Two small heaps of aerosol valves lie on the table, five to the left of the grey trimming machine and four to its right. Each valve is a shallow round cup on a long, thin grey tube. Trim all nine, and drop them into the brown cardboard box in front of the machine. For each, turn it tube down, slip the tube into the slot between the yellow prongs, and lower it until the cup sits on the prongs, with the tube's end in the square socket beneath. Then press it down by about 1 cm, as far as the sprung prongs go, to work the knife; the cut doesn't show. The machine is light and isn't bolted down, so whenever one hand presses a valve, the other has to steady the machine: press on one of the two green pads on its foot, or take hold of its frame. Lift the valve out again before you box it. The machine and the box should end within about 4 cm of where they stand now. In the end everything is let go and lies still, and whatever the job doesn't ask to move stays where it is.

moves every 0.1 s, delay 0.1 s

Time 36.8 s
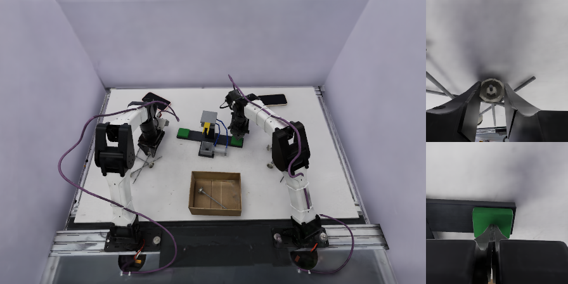C558 R528720394504597526598501481000 L431730377500600493595498468031

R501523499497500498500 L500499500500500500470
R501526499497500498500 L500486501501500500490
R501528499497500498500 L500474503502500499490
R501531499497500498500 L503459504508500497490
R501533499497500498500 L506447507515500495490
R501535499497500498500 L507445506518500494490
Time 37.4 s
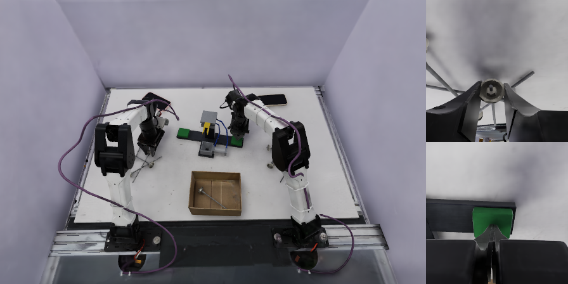C558 R528720394504596526598501481000 L431727377500600494595498468031

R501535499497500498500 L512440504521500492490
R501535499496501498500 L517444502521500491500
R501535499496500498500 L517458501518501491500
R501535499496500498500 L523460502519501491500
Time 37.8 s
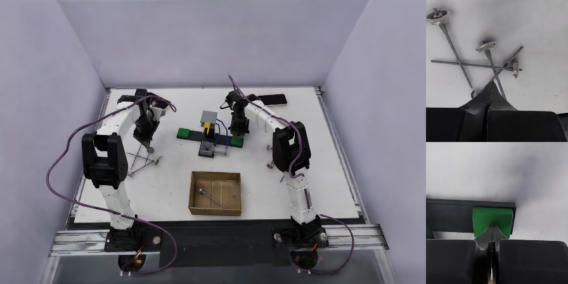C558 R528720394503596527598502481000 L433710377505599512595499469000

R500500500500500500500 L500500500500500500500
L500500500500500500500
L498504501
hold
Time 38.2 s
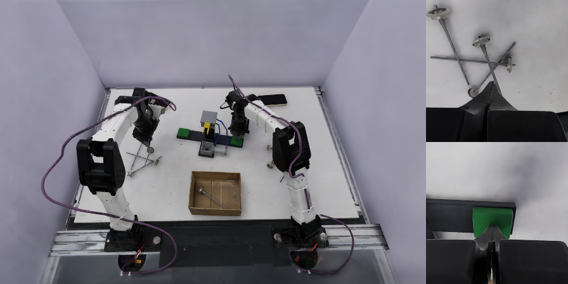C558 R528720394503596527598502481000 L434708376506599514595499469000

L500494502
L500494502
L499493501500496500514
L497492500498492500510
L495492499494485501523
